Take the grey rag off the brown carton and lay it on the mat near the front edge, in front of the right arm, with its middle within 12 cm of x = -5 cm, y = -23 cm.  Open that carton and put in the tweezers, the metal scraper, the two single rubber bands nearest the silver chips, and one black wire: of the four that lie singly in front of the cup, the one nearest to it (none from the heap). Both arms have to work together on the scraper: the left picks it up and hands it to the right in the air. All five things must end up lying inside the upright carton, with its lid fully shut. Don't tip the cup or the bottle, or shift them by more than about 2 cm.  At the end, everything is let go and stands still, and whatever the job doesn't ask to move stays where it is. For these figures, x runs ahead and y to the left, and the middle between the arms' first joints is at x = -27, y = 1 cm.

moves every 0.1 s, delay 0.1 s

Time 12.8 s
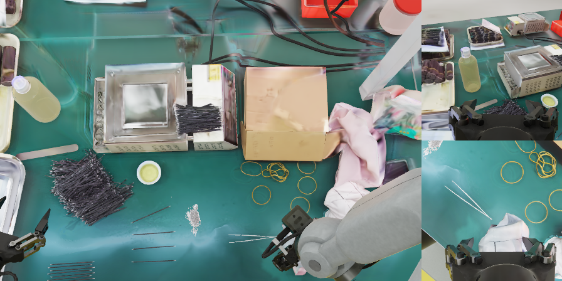C576 R552793263497600503574500567088e593641283 L416747284520559578597501475090e416707137

hold
hold
hold
hold
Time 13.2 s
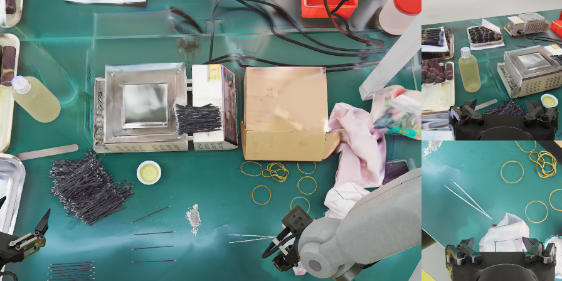C576 R552793263497600503574500567088e593640283 L416747284520559578597501475090e416707137

hold
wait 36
R500483503
R500466505
R496463518505502502460
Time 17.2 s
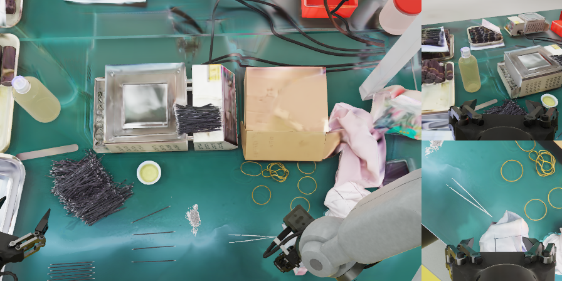C576 R552787263498600501574501567088e595636280 L416747284520559578597501475090e416707137

R496469526508505503460
R497483528511508504460e521495482
R496493530515510504460e523512488
R495500527514511505460
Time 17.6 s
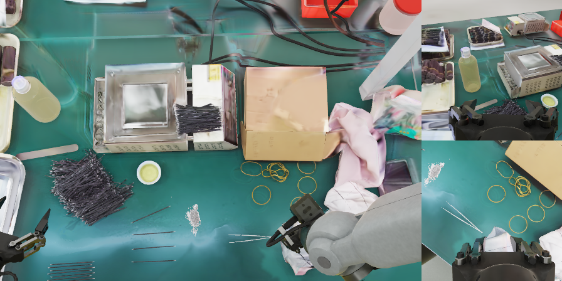C576 R550780276493598521582494557024e601632274 L416747284520559578597501475090e416707137

R493503525513510506467
R495505527513510506484
R495506527513510505500
R496509526513511505500
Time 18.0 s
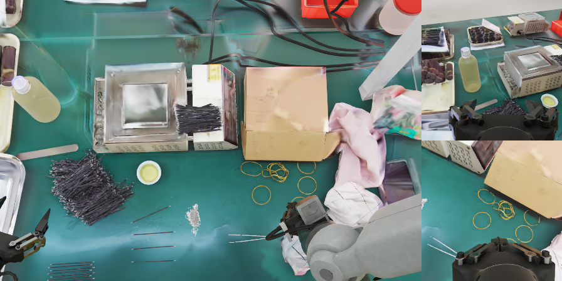C576 R548782286490591539590491544000e605642275 L416747284520559578597501475090e416707137

R495512523512510505500e504542507
R497512515512510505500e504546505
R497510510513510506500
R497511505512510505500
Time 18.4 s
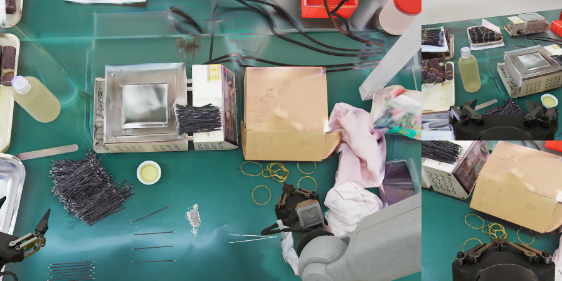C576 R547786296490579561596492525000e607661277 L416747284520559578597501475090e416707137

R497512505512510505500e504556495
R494513505512509505500e507560487
R501514503511511505500
R499510501507507503500
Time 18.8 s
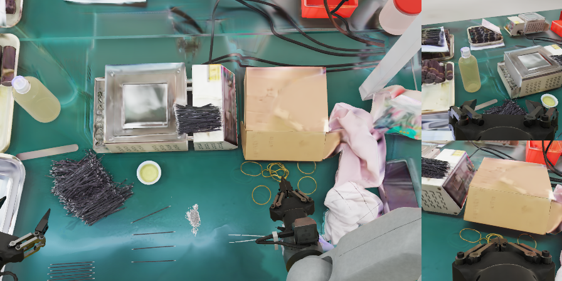C576 R546789299494566575599496512000e607678275 L416747284520559578597501475090e416707137

R496509500505504503500e506531485
R495505504507504503500e510532479
R504507502505506502500
R501506502504505502500
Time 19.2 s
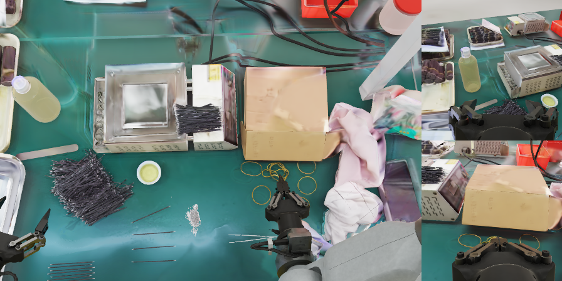C576 R545792300496560580600498506000e608690270 L416747284520559578597501475090e416707137

R498503503504503502500e507520483
R496503502504503502500e509522478
R503505501504505502500
R501505502504504502500
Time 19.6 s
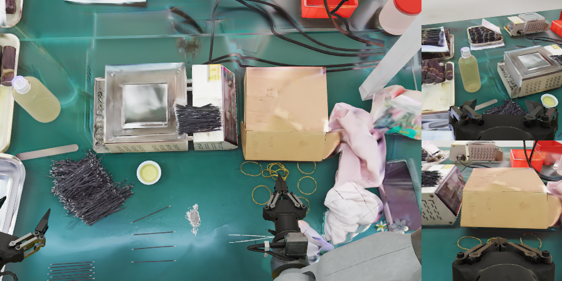C576 R544794301499554584600501500000e609698264 L416747284520559578597501475090e416707137

R499503502503502501500e502513488
R497501501e504508489
hold
hold
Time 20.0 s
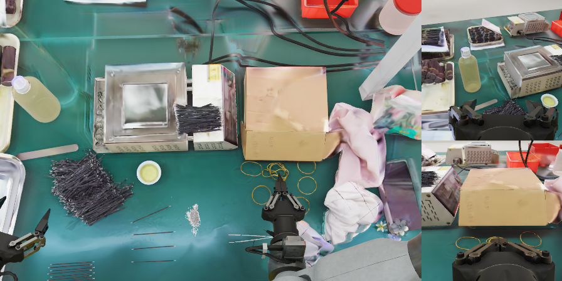C576 R544795301500553585600502499000e610701262 L416747284520559578597501475090e416707137

R500498502
R500498502
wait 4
R499508507
R499517513
R500513516e503510489
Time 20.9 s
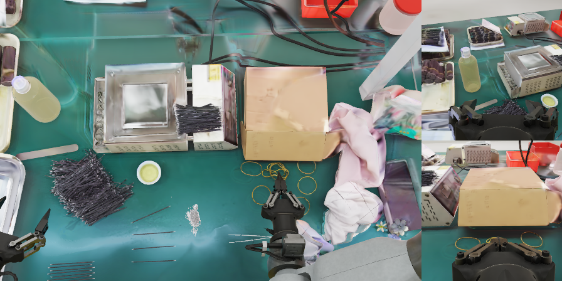C576 R544798304500553585600502499000e610702261 L416747284520559578597501475090e416707137

R500507515e508509483
R506504513
R505501514
R502493509e510502485
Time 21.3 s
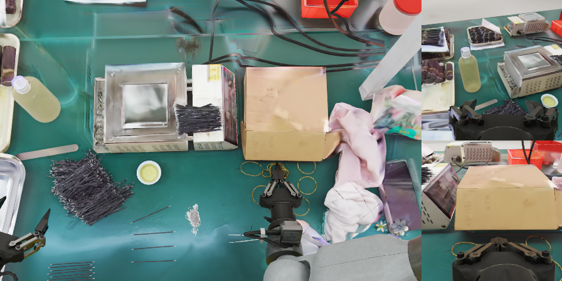C576 R543799310500553585600502499000e612704258 L416747284520559578597501475090e416707137

R502487504e514503479
R504484495
R502479494
R501467496e515492483
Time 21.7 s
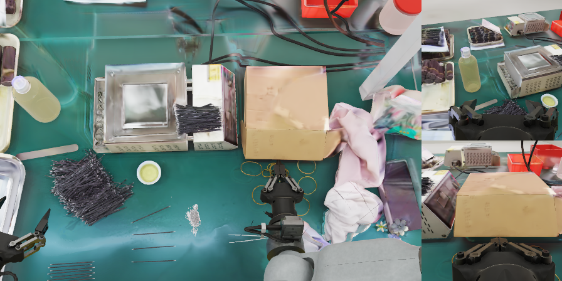C576 R543792310500553585600502499000e616702253 L416747284520559578597501475090e416707137

R501459498501501501500e517490480
R503454500502502501500
R503451504503501500500
R501447513504500501500
